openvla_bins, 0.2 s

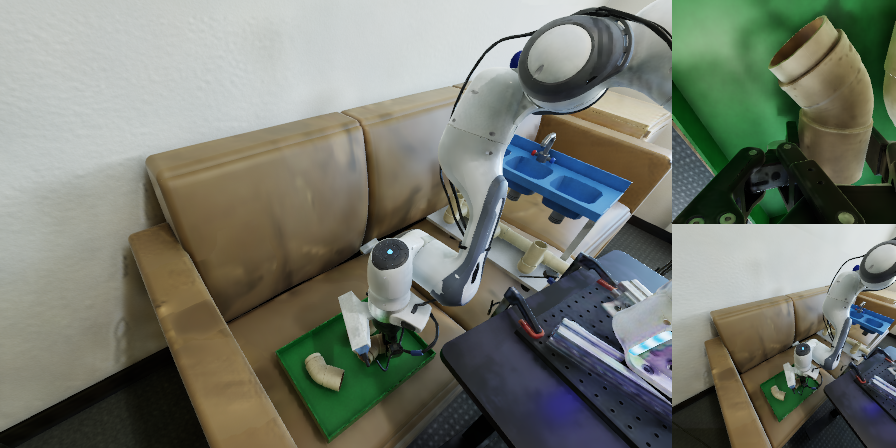R 128 305 829, 7 73 68, -21 -65 73, 50. Camera 820, 7 -75 -66

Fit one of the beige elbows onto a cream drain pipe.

128 123 124 128 128 128 26
